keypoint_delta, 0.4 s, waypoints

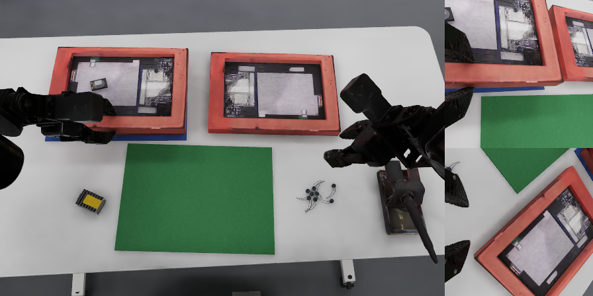R 252 773 335, -28 90 33, 68 -6 74, 48. L -228 789 391, 43 85 30, 1 33 -94, 35. Camera 859, 2 92 39, 100 -2 0

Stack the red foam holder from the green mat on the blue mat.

R410512551551522482496490516 L492516514500487534500510469
